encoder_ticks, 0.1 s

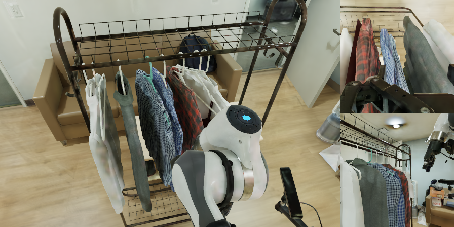R joints 1 -33 -3 -126 8 113 -3, 462 11 818, 33 15 -93, -3 99 15, 88. Camera 98 157 1426, 71 -16 -69, -22 -98 0
2059,1678,2009,619,2143,3328,2009,88

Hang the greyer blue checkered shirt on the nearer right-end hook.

2066,1674,2008,603,2156,3424,1982,88
